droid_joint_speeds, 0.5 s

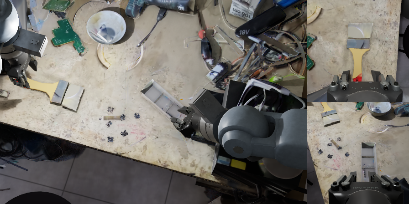R joints -17 35 -54 112 75 -31 32, 432 -114 93, 48 29 -83, 57 -82 5, 27. L joints -6 -68 43 -41 25 -9 76, 630 238 82, 2 2 -100, -88 47 -1, 52. Camera 110 22 1082, 35 -8 -93, -23 -97 0

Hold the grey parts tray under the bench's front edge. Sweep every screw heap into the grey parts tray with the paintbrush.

[0.09, 0.00, -0.11, 0.00, 0.04, 0.05, 0.01, 0.75, -0.04, -0.01, 0.13, 0.02, -0.10, 0.01, -0.04, 0.50]
